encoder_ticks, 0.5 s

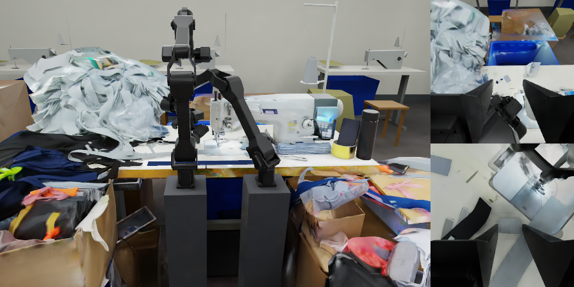R joints 47 125 98 -65 23 96, 326 113 39, 27 -30 -92, -74 -67 0, 35. L joints 0 78 101 -63 0 0, 352 139 362, 77 0 -64, -1 -100 0, 48. Camera -944 91 525, 93 -5 -37, -5 -100 1
2583,3469,3159,1305,2313,3137,35,2042,2933,3196,1337,2046,2052,48

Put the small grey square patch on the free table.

2584,3485,3156,1324,2319,3138,25,2042,2933,3196,1337,2046,2052,48
